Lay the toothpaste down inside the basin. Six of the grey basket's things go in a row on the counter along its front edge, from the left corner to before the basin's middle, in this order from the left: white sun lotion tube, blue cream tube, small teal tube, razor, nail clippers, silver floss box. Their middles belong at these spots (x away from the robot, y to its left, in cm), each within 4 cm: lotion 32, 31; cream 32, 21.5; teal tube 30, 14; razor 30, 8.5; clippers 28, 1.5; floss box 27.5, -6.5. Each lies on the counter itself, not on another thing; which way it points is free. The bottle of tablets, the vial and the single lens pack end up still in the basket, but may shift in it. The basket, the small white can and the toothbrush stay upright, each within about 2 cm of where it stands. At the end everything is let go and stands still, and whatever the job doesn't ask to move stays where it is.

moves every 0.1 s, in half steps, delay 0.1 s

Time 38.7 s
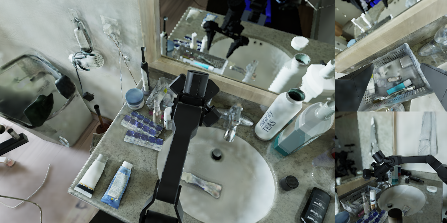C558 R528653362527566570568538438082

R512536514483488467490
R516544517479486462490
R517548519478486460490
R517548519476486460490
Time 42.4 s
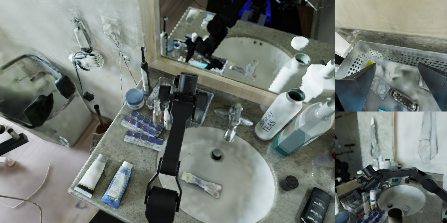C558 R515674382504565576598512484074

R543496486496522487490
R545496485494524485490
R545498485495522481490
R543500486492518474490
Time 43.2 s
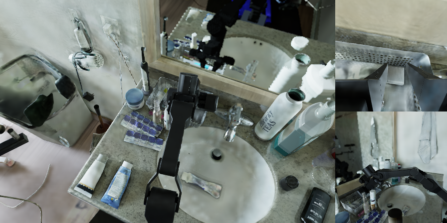C558 R532675376542564564590475465039

R536514487483502467490
R526518492485502477490
R517522495488502486490
R510528500498506500491
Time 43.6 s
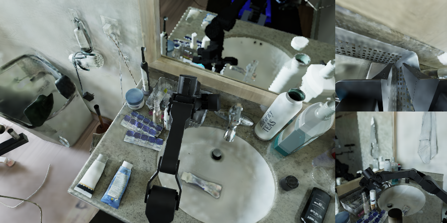C558 R538678374553562558585457468006

R508534501505510509495
R487520508504500511493
R469504516502486510510
R460494520504480513529
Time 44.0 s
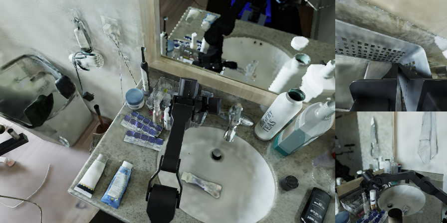C558 R536682376550564559587463467013

R458494522506480513517
R465494519510488516520
R467496519511492518508
R474478510516504527512
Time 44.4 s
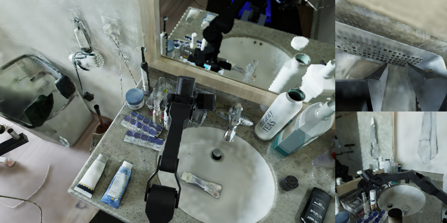C558 R529681379538565566592472474038

R485458504521514534500
R467458503516500539525
R445468504510480538521
R436490506504468529522
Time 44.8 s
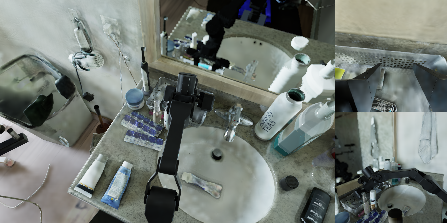C558 R522674381520565573596501473071

R440502507503470523509
R469504503500484512507
R488504500499494504500
hold
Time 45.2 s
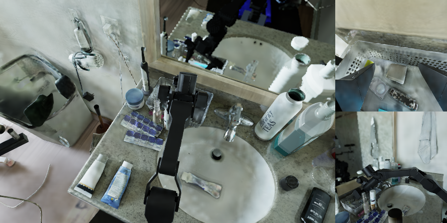C558 R514674382504565576598512485080

hold
hold
hold
R496514501497500506495
R491530503497498510495
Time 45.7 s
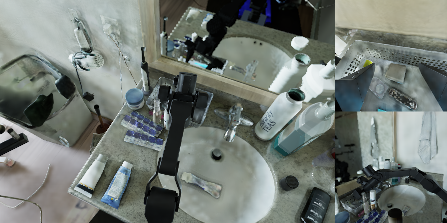C558 R514675382504565575598512485077

R493534503497498510492
R496532501497498508500
R498530502495500505494
R500530502
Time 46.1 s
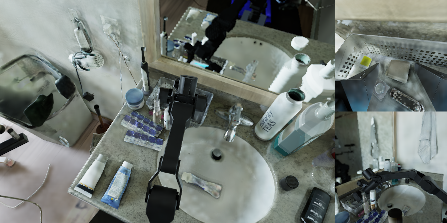C558 R513680382499567574598516486067

R502518500498500502490
R502508500498500500490
R500504500498500500490
R500504500500500500490
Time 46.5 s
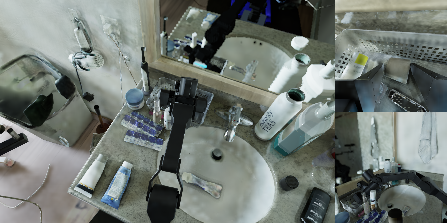C558 R513683382499569573597517485053

R498502500500500500490
R500504500500500500490
R505476497502504500490
R507454493504508501490
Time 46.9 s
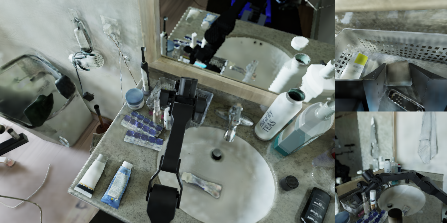C558 R513683382499568573597517485038

R527418472505528505490
R544396452505546509495
R549394431505536507495
R545396420506516503495
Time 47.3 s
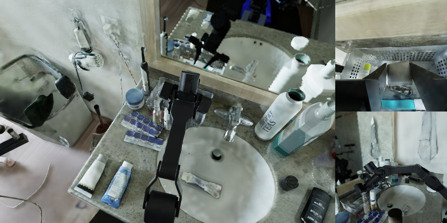C558 R520664374514566573590521463037

R533420430506500501505
R525436445506498499500
R510470471
R503490490
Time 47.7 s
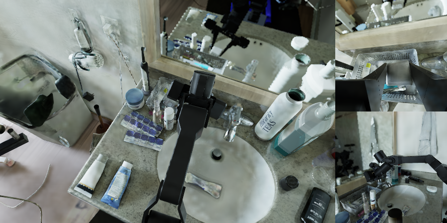C558 R526650363514563576591523464037

hold
hold
hold
R495494465
R491490430500498498500
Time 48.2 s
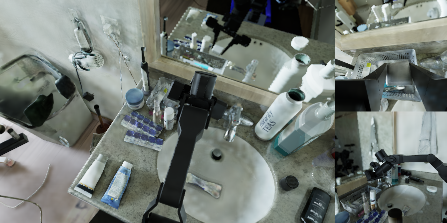C558 R525651360514564576591523464037

R486488395
R483488376498498498500
R486504366494502499500
R492520367492506499500
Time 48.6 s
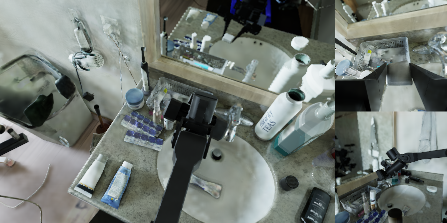C558 R522648337514564575591521465037

R498536368492508501500
R502540371491508503500
R504542369491512503500
R500542368491514503500
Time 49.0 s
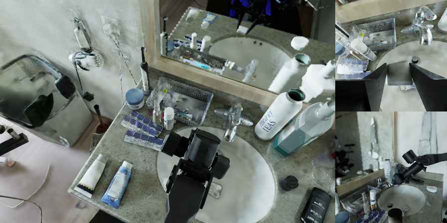C558 R522655310518569570588520458037

R500544368491516503500
R502544369490518502500
R504550371491522503500
R503554373493524503500
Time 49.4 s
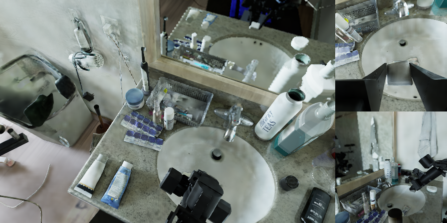C558 R523664284526573563582518445037

R502562379493528505500
R502562385493530503500
R501556417495524503500
R500548447498516502500
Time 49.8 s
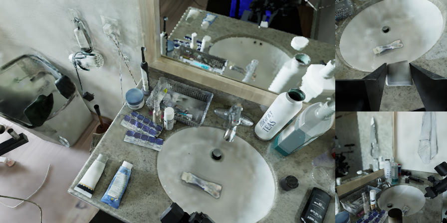C558 R523675261535577554569518430037

R498546473500508500500
R497548483
R497530493500502500518
R498510498500500500518
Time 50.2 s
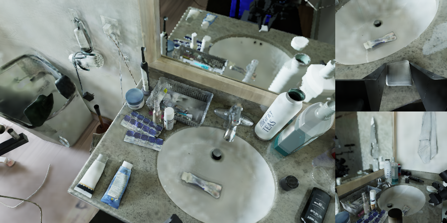C558 R522683258537577553567518428041

R500498500500500500511
hold
hold
hold
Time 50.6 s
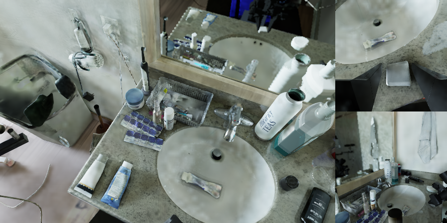C558 R522683258537577553567518428054

hold
R497470495
R491438491
R503408519500496500500
R514398551500488500500
R510410593504480499507
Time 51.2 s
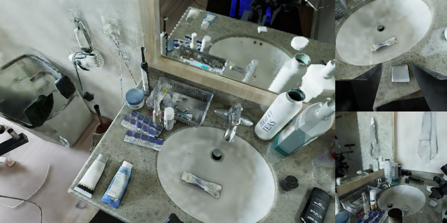C558 R523666261536575555570518431054

R496438615504476503507
R486456627504480503509
R486458629504484503505
R484462629504490503510
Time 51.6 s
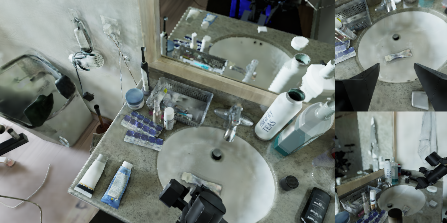C558 R521657286525576560578520441067

R486462629504494503506
R486462631504498503511
R486460629506500503506
R490466630508504503510
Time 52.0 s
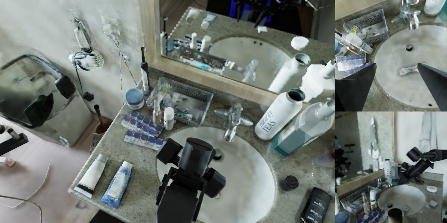C558 R519651309522575562580523444078

R494472631507508505505
R512494629509512507500
R527508628513514508500
R537522625515516508500
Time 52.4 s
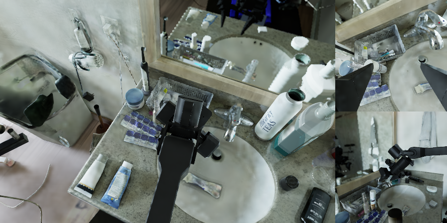C558 R519647335523572565576529441086

R540522623517514509500
R531520598513512506500
R525514577509510505500
R512504538506504503500
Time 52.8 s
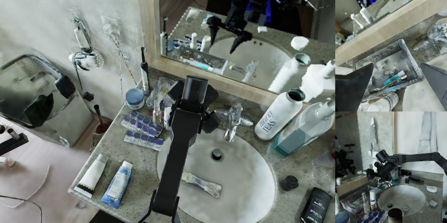C558 R527653357526567569568538437086

R504500513
hold
hold
hold
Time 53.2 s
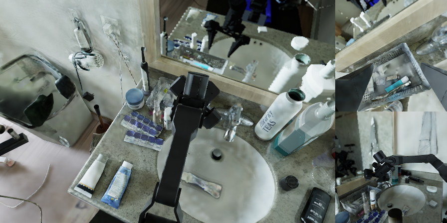C558 R528653360527566570567539437086

hold
R484512485495518530500
R464524470491534557500
R450534456484558580500
R443540449478570590500
R448534454478564576500
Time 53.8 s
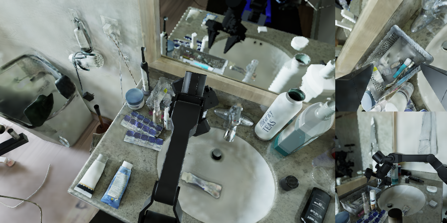C558 R519659352514583554517552416086

R461526466481554556500
R482538485484528528500
R496550497486510512500
R501564504487498504500
